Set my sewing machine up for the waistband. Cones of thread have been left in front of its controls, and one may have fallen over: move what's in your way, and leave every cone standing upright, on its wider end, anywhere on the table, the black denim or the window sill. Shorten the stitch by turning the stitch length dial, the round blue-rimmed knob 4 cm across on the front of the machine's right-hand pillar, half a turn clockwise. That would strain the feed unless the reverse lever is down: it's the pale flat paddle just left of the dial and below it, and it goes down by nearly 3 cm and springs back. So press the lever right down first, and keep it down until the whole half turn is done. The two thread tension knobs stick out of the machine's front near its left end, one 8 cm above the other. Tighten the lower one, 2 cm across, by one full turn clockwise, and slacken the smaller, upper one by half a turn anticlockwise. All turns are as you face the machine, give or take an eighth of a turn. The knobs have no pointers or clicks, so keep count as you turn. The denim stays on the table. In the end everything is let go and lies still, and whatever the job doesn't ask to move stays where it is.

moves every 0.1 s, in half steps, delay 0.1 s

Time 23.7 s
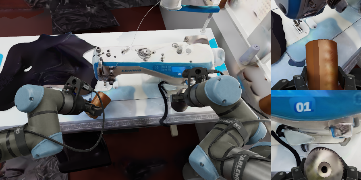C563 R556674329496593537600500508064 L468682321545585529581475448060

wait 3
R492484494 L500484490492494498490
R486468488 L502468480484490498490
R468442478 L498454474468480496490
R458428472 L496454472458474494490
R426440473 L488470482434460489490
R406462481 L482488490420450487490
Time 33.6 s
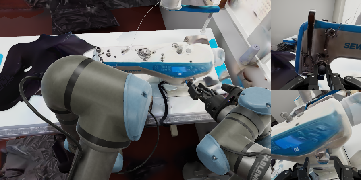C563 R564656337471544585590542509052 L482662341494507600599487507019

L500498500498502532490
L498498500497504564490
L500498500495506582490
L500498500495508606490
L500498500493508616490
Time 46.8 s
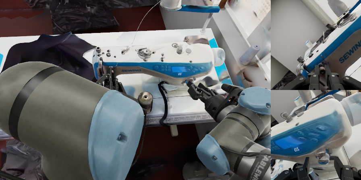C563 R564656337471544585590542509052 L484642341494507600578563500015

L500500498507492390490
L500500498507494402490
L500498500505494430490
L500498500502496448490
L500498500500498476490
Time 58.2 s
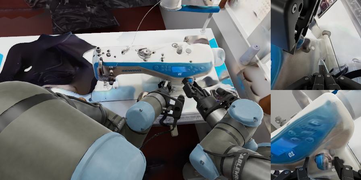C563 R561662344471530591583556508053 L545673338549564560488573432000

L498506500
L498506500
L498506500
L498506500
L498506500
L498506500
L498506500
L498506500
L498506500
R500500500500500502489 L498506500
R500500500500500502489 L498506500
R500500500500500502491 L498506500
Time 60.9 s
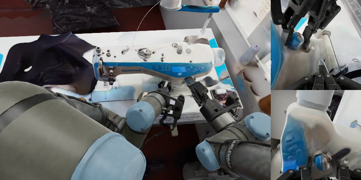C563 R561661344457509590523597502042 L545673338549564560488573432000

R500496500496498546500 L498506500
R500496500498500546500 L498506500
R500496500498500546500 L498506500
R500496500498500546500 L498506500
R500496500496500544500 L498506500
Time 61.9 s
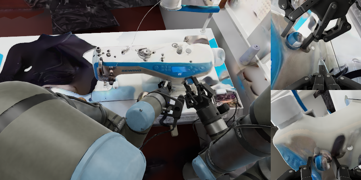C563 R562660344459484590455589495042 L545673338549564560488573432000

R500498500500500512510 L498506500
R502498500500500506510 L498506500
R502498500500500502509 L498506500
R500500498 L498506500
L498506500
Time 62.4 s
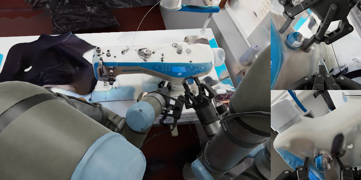C563 R562660344461481590448585495052 L545673338549564560488573432000

L498506500
L498506500
L498506500
L498506500
L498506500
L498506500
L498506500
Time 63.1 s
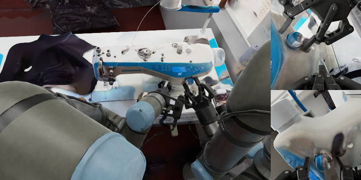C563 R562660344461481590448585495052 L545673338549564560488573432000

L498506500
L498506500
L498506500
L498506500
L498506500
R506498494502496488500 L498488500
R510498488504492476500 L498470500
R518492482508488464508 L498448500
R518492480510486460508 L498440500
R520482480510486456514 L486428486500500500514
R518478480510486454507 L474420472
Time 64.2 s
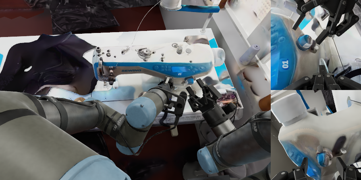C563 R565660340450487586468595495060 L545665338548564559488572432001

R520464480508488450515 L460410456500500500540
R522460478508486446509 L452410452500500500529
R522452478506488444516 L458428460500500500540
R522456478506486446508 L468448472500500500530
R516464484506490458511 L484476490500500500517
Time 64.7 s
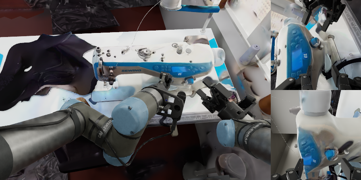C563 R569653335440506580509600499080 L538647328549565559488572431050

R512474490504492470500 L492488496
R506486496502498486500 L496498504
R504492498502500494500 L496500504
L496500504
L496498502
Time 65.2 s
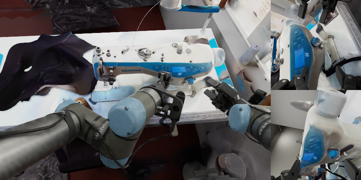C563 R571649333438515577526597502087 L536645327549565559488572431060

L498500502
hold
hold
hold
hold
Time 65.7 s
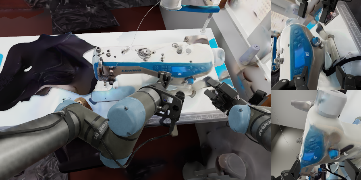C563 R571649333438514578526597502087 L536645327549565559488572431060

hold
hold
hold
hold
hold
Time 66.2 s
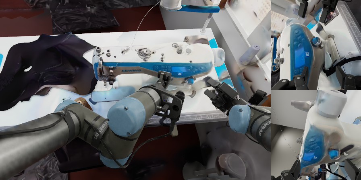C563 R571649333438514578526597503087 L536645327549565559488572431060

hold
hold
hold
hold
hold
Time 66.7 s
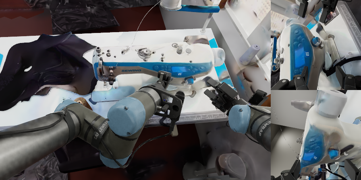C563 R571649333438514578526597503087 L536645327549565559488572431060

done
